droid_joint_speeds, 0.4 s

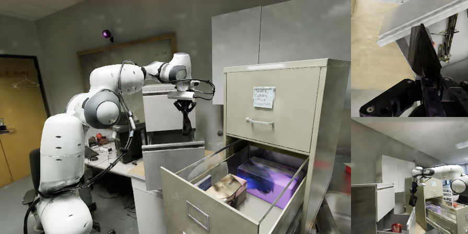R joints -10 11 1 -76 9 101 -20, 669 -66 519, 27 12 -95, -20 98 7, 9. Camera -172 -552 744, 81 54 -23, 54 -84 -6

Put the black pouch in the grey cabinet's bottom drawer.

[0.18, 0.30, 0.10, 0.06, -0.06, 0.06, 0.06, 1.00]
